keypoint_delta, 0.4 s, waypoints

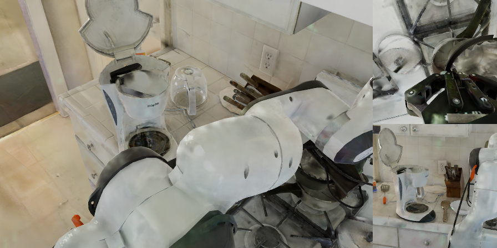R 391 673 522, 9 98 17, -49 -11 86, 5. Camera 816, 0 68 74, 100 0 0

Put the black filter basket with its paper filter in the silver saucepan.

R524560506500498506505500496
